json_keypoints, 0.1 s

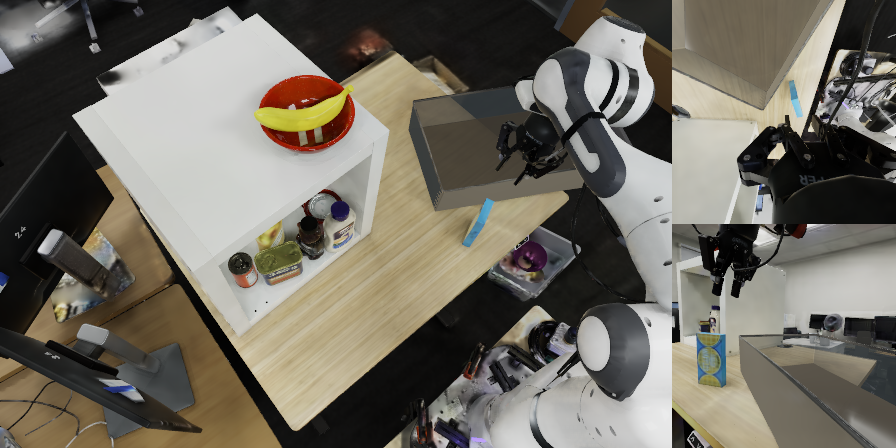R 372 -282 230, 0 32 -95, -100 -6 -2, 44. Camera 189 366 1078, 34 -30 -89, -64 -76 1
{"arm": {"points": [371.3, -320.4, 343.6, 403.6, -280.2, 230.7, 339.7, -283.8, 229.2]}}

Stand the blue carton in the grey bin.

{"arm": {"points": [370.3, -318.8, 301.6, 398.2, -274.7, 188.8, 333.4, -280.2, 189.4]}}
